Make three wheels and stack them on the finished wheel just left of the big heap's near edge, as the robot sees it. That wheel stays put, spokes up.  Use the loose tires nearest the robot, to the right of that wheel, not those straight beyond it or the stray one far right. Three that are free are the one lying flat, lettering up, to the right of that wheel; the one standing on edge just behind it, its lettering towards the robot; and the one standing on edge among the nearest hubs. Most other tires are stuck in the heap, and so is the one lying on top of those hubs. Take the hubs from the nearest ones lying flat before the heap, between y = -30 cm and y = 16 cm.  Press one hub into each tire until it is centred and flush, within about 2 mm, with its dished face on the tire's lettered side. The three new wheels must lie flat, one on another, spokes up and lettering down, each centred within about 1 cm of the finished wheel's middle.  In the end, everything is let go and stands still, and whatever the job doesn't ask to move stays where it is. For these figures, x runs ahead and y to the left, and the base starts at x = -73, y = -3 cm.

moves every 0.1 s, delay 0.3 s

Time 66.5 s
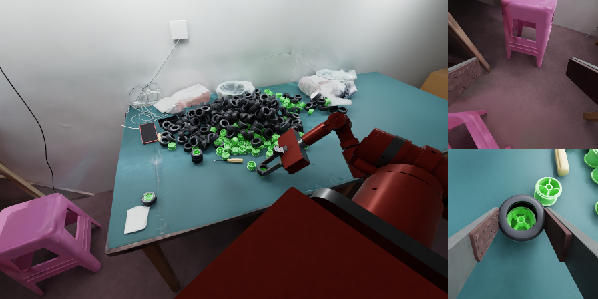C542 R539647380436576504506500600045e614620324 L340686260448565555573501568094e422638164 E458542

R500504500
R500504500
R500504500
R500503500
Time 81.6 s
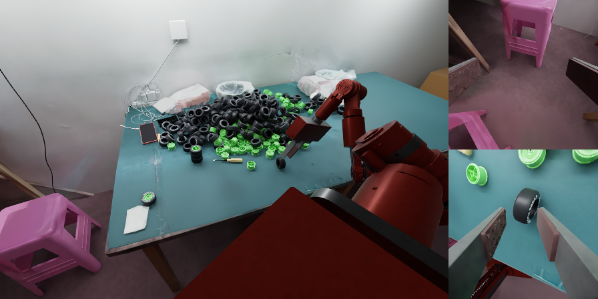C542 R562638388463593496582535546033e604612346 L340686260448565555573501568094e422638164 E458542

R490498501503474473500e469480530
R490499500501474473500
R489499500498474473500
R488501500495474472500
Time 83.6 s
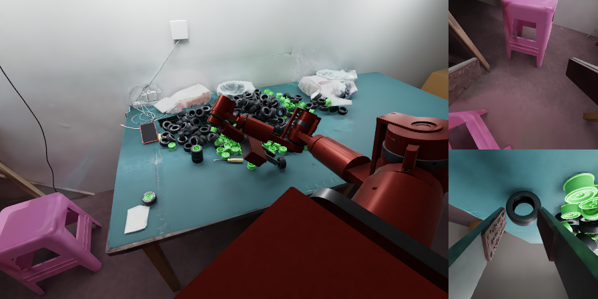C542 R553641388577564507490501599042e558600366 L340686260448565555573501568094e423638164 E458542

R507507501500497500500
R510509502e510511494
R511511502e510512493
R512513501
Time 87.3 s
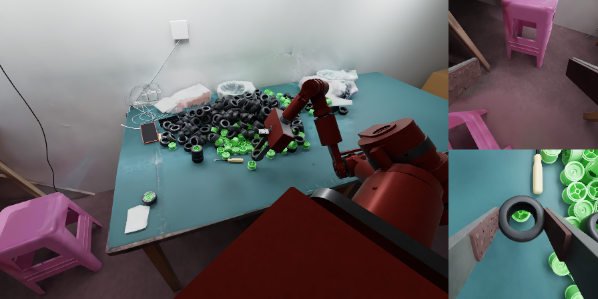C542 R532636389453588503504499600045e596614349 L340686260448565555573501568094e422638164 E458542

R498511499500501504490
R499508499
R500505499
R500502500
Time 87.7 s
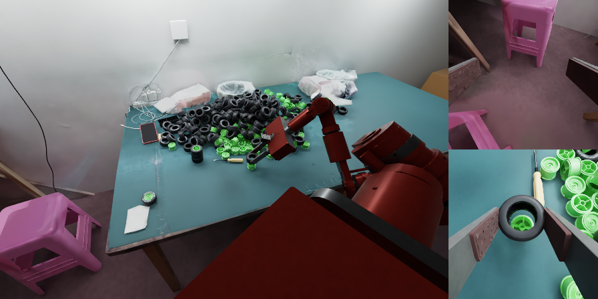C542 R529640389437578505506499600045e600621338 L340686260448565555573501568094e422638164 E458542

hold
hold
hold
R501501500
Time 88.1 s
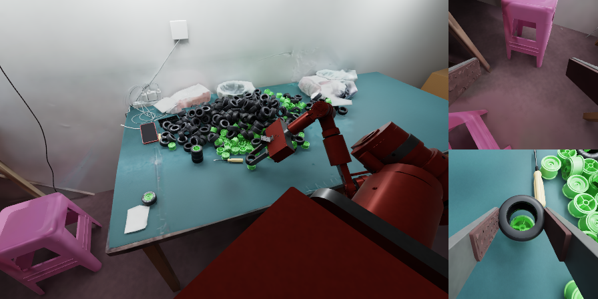C542 R528642389436577505507499600045e600622336 L340686260448565555573501568094e422638164 E458542

R501502500
R501504501
R502505501
R502506500499499500490
R501506500
R500504500
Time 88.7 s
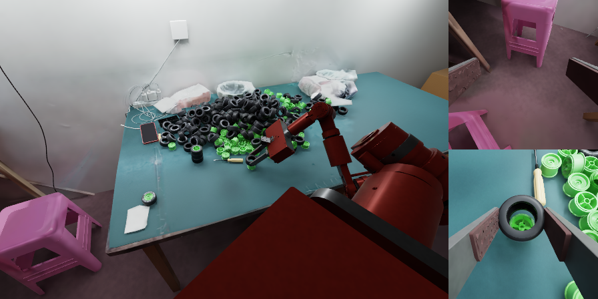C542 R529643389436577505506499600045e600622336 L340686260448565555573501568094e422638164 E458542

R500504499
R500504500
R500504500
R500503500
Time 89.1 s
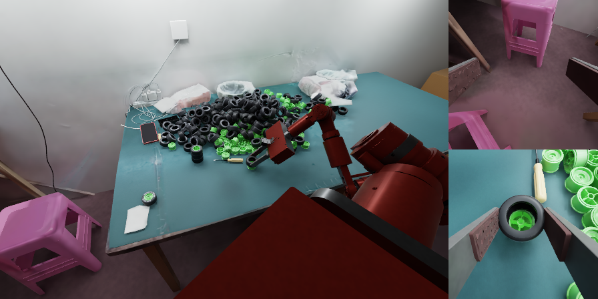C542 R529645389436577504506500600045e600622335 L340686260448565555573501568094e422638164 E458542

R500503500
R500503500
R500504500
R500504500
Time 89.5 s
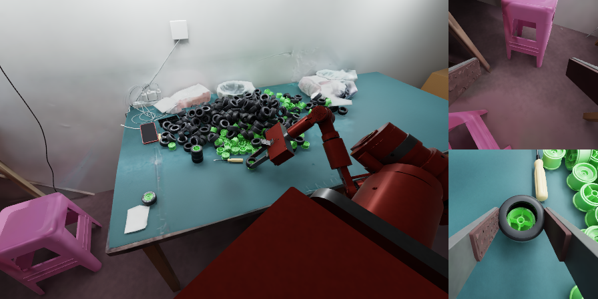C542 R529647389436577504506500600045e601623334 L340686260448565555573501568094e422638164 E458542

R500504500
R500504500
R500504500
R500503500
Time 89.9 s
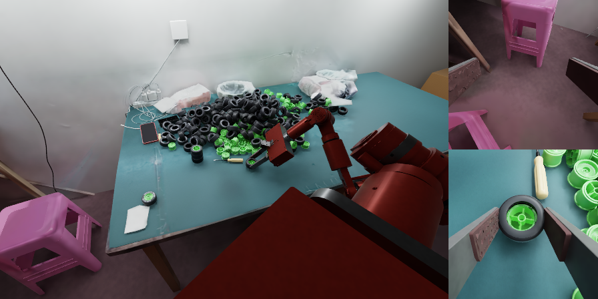C542 R529648390436577504506500600045e601623333 L340686260448565555573501568094e422638164 E458542

R500503500
R500503500
R500502500
R500501500
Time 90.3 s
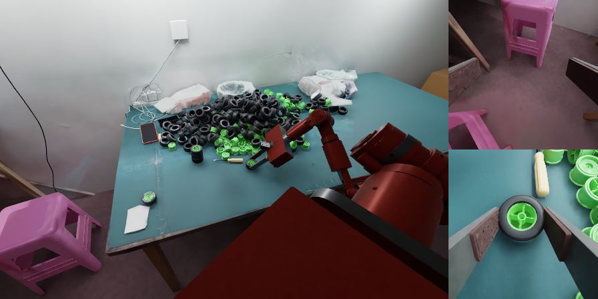C542 R529650390436577504506500600045e601623333 L340686260448565555573501568094e422638164 E458542

R501500499
hold
hold
hold
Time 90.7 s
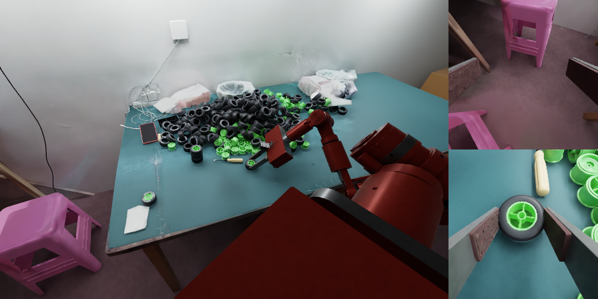C542 R529650390436576504506500600045e600624333 L340686260448565555573501568094e422638164 E458542

R500496500
R500492500
R497484501499501500490
R494477501
R482472503500503500490
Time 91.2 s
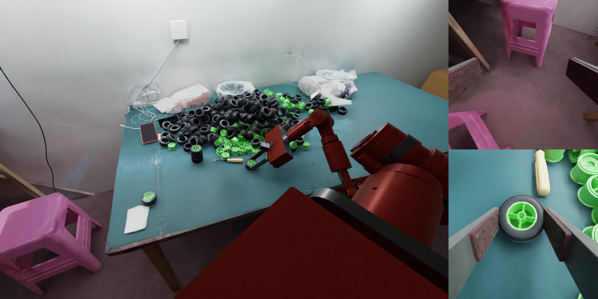C542 R529650389436577504506500600045e600623333 L340686260448565555573501568094e422638164 E458542

R471470504500505500490
R459471505501507500490
R450472507501509500490
R447473507501509501490
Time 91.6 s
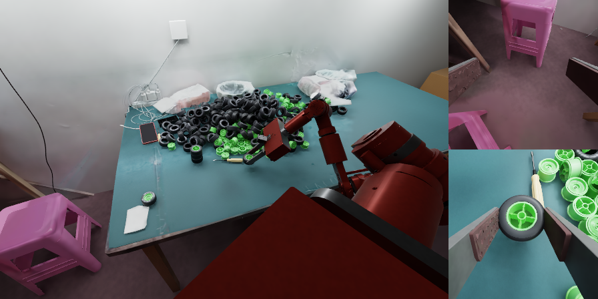C542 R524640390437577505510502599045e595622339 L340686260448565555573501568094e422638164 E458542

R448475507500509501490
R454483506500507500490
R461490505501504500490
R473498503
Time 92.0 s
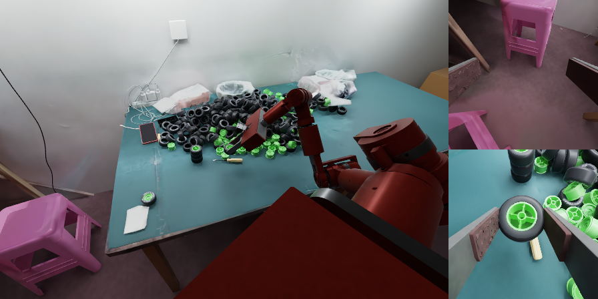C542 R503629393438577514524501597045e579620347 L340686260448565555573501568094e422638164 E458542

R482503502
R489504501
R493503500
R497501499
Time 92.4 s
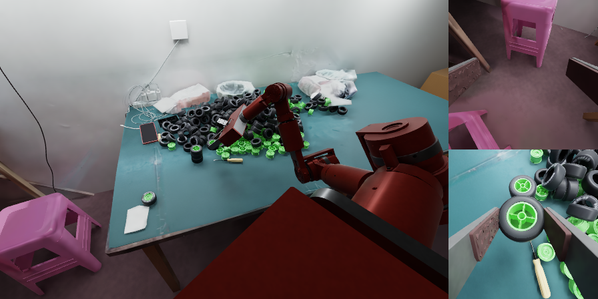C542 R489627395439577518529501596045e566618350 L340686260448565555573501568094e422638164 E458542

hold
hold
hold
R495499501500501501490
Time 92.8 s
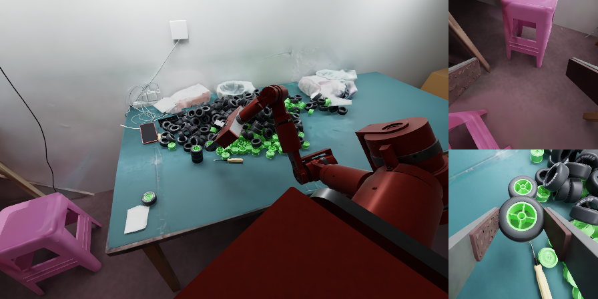C542 R487628396439577518530501595045e564618350 L340686260448565555573501568094e422638164 E458542

R491500503
R483501505
R476501506
R474502507
R473502507
R480504505
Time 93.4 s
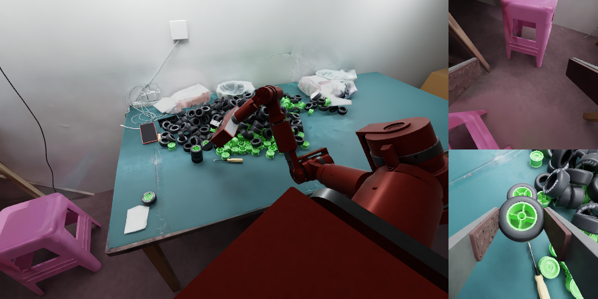C542 R481629397439577518531501595045e561617350 L340686260448565555573501568094e422638164 E458542

R487506503
R494507501
R498507500
R500506500
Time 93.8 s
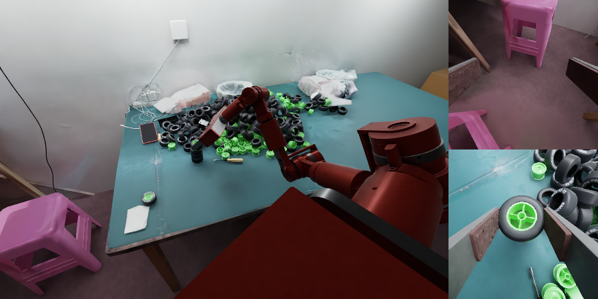C542 R472630400439577518530501595045e555616351 L340686260448565555573501568094e422638164 E458542

R500504500501501500490
hold
hold
hold
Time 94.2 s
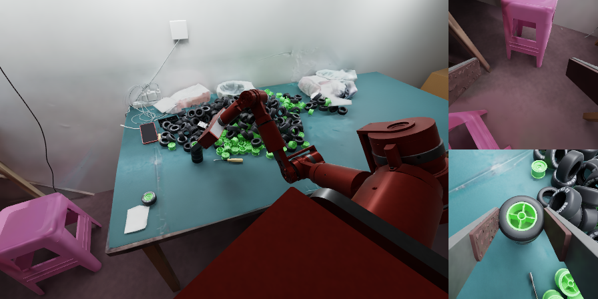C542 R471633401439577519531501595045e555616350 L340686260448565555573501568094e422638164 E458542

hold
R500500499500500500521
R500500499500500500521
R500500500500500500515
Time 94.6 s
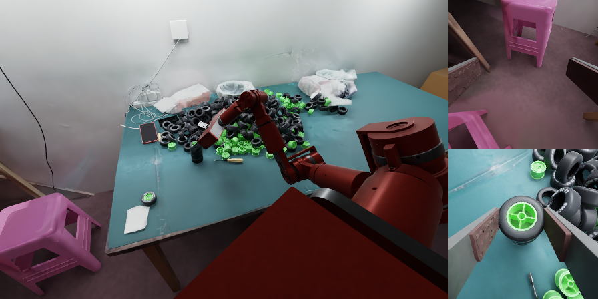C542 R471633401439576520531500595045e555617349 L340686260448565555573501568094e422638164 E458542

hold
hold
hold
R502496499
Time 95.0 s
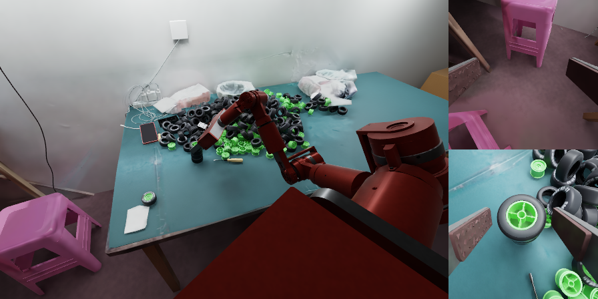C542 R471633401439577520531500595065e555617349 L340686260448565555573501568094e422638164 E458542

R505493499
R511487497
R515481495
R521480494
R526481493500499500500
R526486493
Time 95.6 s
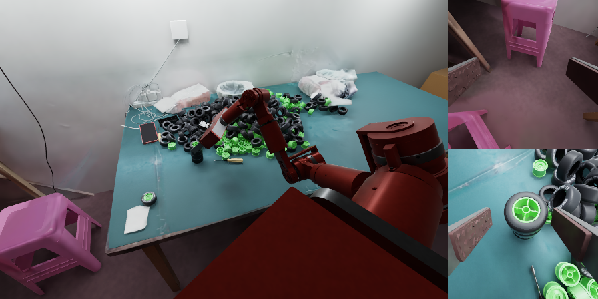C542 R474630398439577519531500595065e556617350 L340686260448565555573501568094e422638164 E458542

R524490493
R517494495
R511497497
R505498499
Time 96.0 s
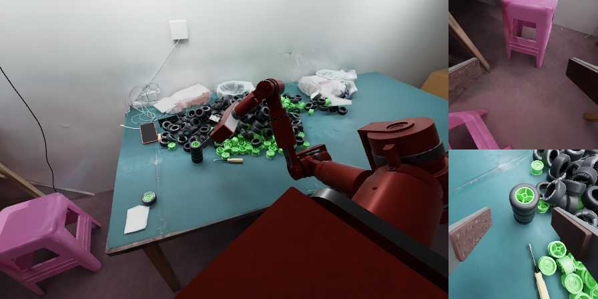C542 R483623396439577519530500595065e560615352 L340686260448565555573501568094e422638164 E458542

hold
hold
hold
hold
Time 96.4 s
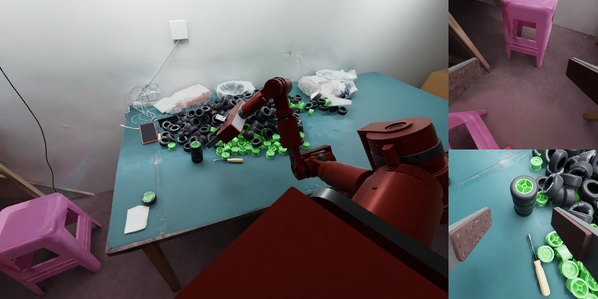C542 R488621394439577519530500595065e563616352 L340686260448565555573501568094e422638164 E458542

hold
hold
hold
hold
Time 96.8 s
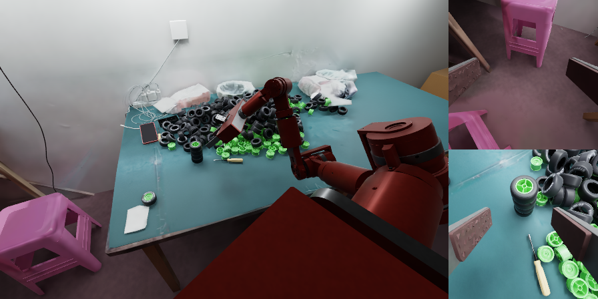C542 R488621394439577519530500595065e563616352 L340686260448565555573501568094e422638164 E458542

hold
hold
hold
hold
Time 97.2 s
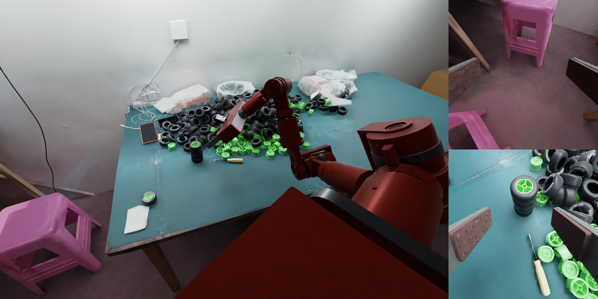C542 R488621394439577519530500595065e563616352 L340686260448565555573501568094e422638164 E458542

hold
hold
hold
hold
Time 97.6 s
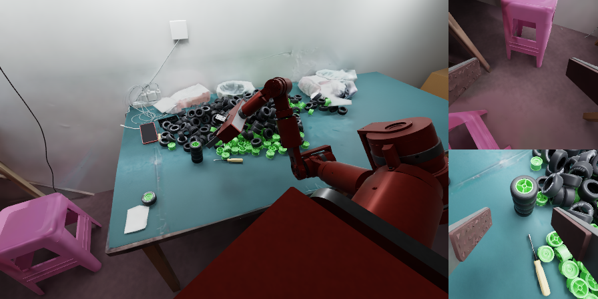C542 R488621394439577519530500595065e563616352 L340686260448565555573501568094e422638164 E458542

done
